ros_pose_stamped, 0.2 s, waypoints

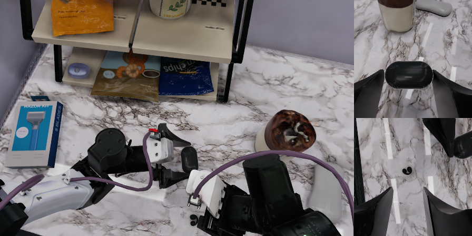R 229 -59 151, 1 69 -72, 100 -5 -3, 45. L 334 12 110, 35 -93 -12, -93 -36 2, 69. Camera 156 -5 777, 38 10 -92, 25 -97 0
right_pose: {position: {x: 0.2289, y: -0.0589, z: 0.1511}, orientation: {x: -0.676, y: -0.637, z: -0.261, w: 0.265}}
right_gripper: {position: 0.0449}
left_pose: {position: {x: 0.3343, y: 0.0116, z: 0.1095}, orientation: {x: 0.621, y: -0.420, z: 0.540, w: 0.382}}
left_gripper: {position: 0.0689}

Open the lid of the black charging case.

right_pose: {position: {x: 0.2172, y: -0.0257, z: 0.2091}, orientation: {x: -0.642, y: -0.661, z: -0.261, w: 0.287}}
right_gripper: {position: 0.0341}
left_pose: {position: {x: 0.2814, y: 0.0381, z: 0.1560}, orientation: {x: 0.562, y: -0.409, z: 0.577, w: 0.429}}
left_gripper: {position: 0.0284}
